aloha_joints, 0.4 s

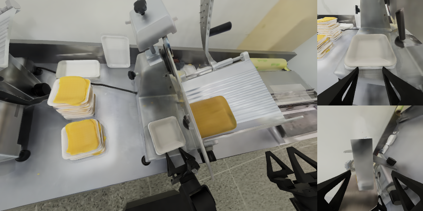R joints -7 9 -8 -134 -64 -49 30, 424 -281 280, 100 0 -7, -7 -41 -91, 99. L joints 25 4 -59 81 0 68 -43, 493 -19 103, 92 14 -37, 15 -99 -1, 57. Camera 470 137 580, 44 -25 -86, -20 -96 18
[0.445, 0.071, -1.037, 1.414, 0.000, 1.180, -0.750, 0.57, -0.114, 0.150, -0.138, -2.336, -1.114, -0.848, 0.525, 0.99]

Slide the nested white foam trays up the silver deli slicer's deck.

[0.513, 0.059, -0.947, 1.348, 0.157, 1.056, -0.644, 0.57, -0.149, 0.201, -0.145, -2.364, -1.106, -0.844, 0.543, 0.99]
